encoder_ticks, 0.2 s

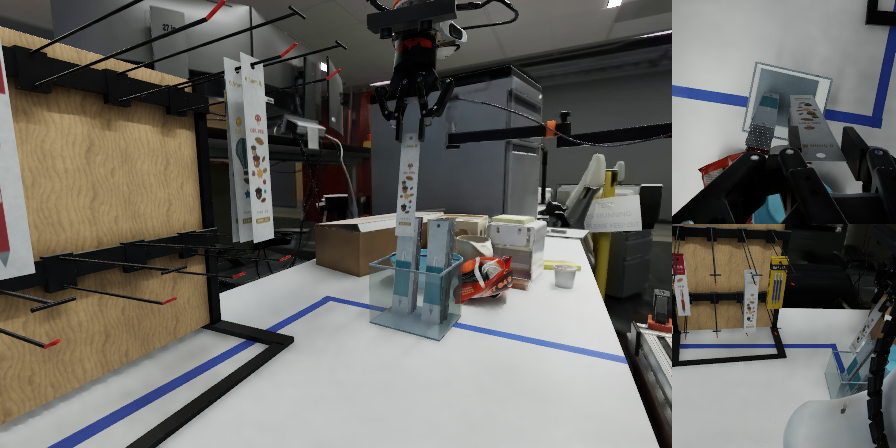R joints -21 -13 -8 -127 8 108 50, 413 -189 339, -2 20 -98, 99 14 1, 33. Camera 191 398 267, 54 -83 -13, -84 -54 -2
1808,1901,1956,598,2142,3280,2612,33

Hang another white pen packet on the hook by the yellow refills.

1829,1823,1977,545,2089,3256,2525,0
